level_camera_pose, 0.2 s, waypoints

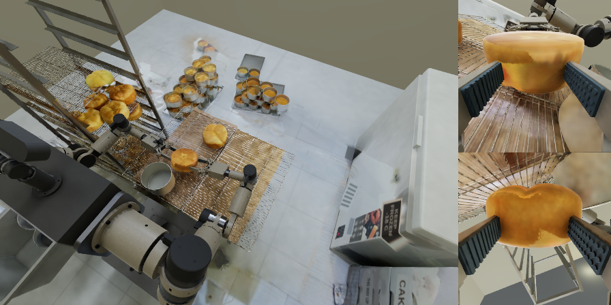R -171 947 495, -92 15 35, -39 -37 -84, 68. L -282 948 544, 87 15 -47, -39 -38 -84, 63. Camera 1036, 1 86 51, 100 -1 0
R457737374408515535461463416068 L430737386587515453461462416063

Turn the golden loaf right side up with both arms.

R457734374408510537463449422065 L430734387588509453463449422060
